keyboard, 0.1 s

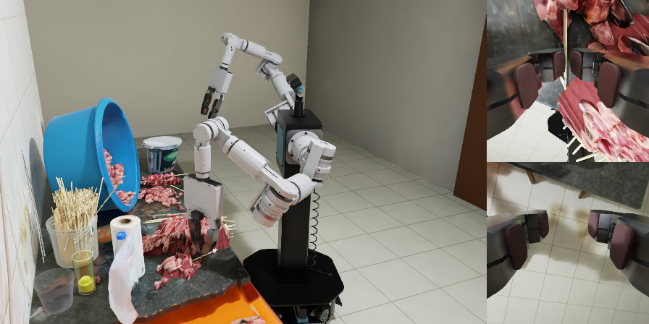R -209 603 2445, -34 94 -7, -54 -13 83, 70. L -144 842 1361, -1 100 0, -76 -1 65, 21. Base. Head 0 30. Camera 1640, 0 34 94, 100 0 0

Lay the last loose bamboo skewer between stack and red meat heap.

R> z2 L> f2
